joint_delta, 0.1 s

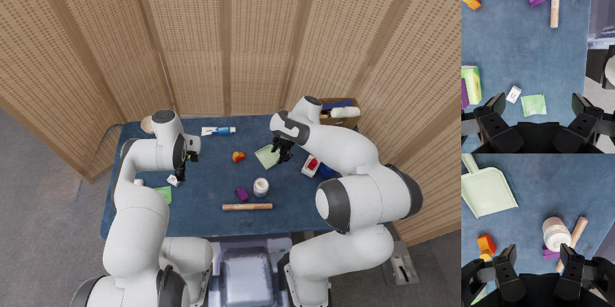R joints 10 -3 -3 -136 21 124 23, 449 -139 212, -15 29 -95, -96 -27 7, 58. L joints 1 -40 0 -153 -1 113 44, 330 253 312, -2 -1 -100, -100 -3 2, 85. Camera -141 46 1211, 52 2 -86, 0 -100 -2

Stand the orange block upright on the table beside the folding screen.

R501704509673596462382501
